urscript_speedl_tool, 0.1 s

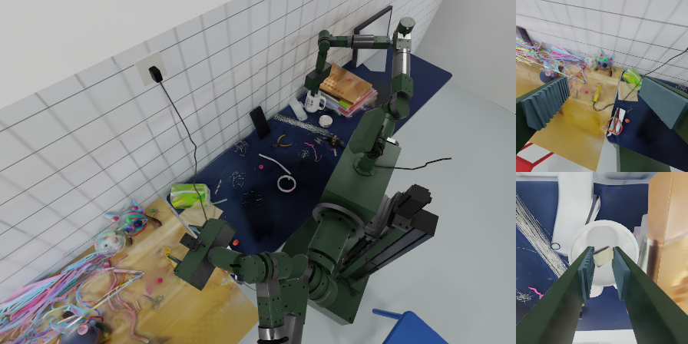R 307 1042 1165, 1 100 3, 72 -3 69, 20. L -201 717 224, -67 64 38, 47 -3 88, 86. Camera 1162, 0 85 53, 100 0 0

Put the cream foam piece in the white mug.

speedl(in_tool([-0.002, 0.005, 0.055, -0.10, -0.03, 0.03]), a=5) # right
rq_move(255) # right
speedl(in_tool([0.000, 0.000, 0.000, 0.00, 0.00, 0.00]), a=5) # left
rq_move(0) # left
